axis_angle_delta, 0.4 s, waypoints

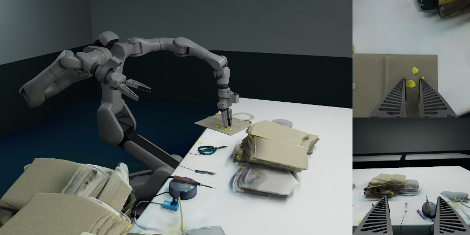R 352 -334 385, 93 0 -38, -1 -100 -3, 119. L 628 314 30, 16 -6 -98, -38 -93 -1, 33. Camera 997 -1668 808, -32 88 -34, 94 34 0

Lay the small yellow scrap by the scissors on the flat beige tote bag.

left position: -2.2 -15.4 1.8; rotation: -0.13 0.07 0.99 2.6; gripper: 2.5
